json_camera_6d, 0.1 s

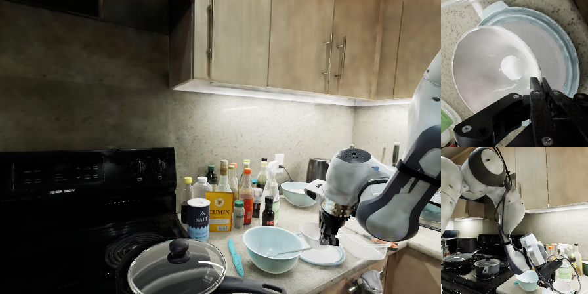R 334 305 696, 5 84 55, -14 55 -82, 5. Camera 442, 3 -99 -11
{"arm": {"position": [0.334, 0.305, 0.696], "rotation": [0.989, 0.035, -0.146, -0.142, 0.548, -0.824], "gripper": 0.005}}

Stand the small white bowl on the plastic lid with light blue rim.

{"arm": {"position": [0.331, 0.316, 0.694], "rotation": [0.990, 0.039, -0.136, -0.135, 0.550, -0.824], "gripper": 0.000}}
